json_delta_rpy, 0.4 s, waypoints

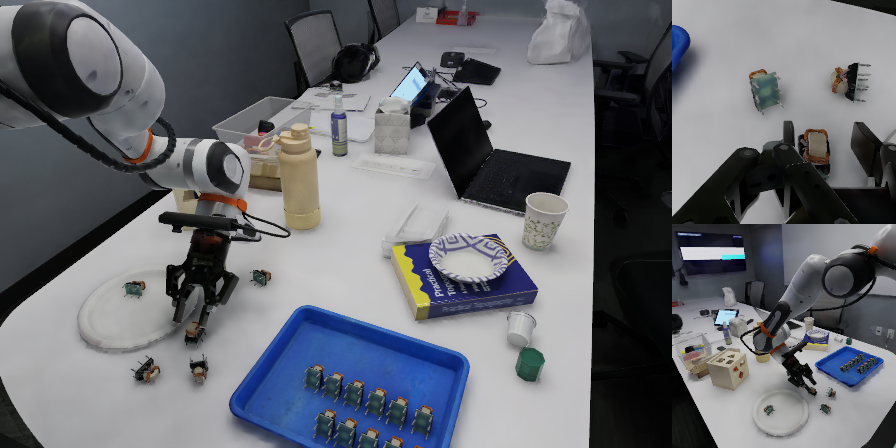R 439 98 52, -81 -15 -57, -18 98 0, 46. Camera 20 -385 641, 76 34 -56, 38 -92 -4

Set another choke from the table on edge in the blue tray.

{"arm": {"position": {"x": -0.6, "y": -1.7, "z": -11.3}, "rotation": {"roll": 0.2, "pitch": -1.0, "yaw": 0.4}, "grip": 0.48}}
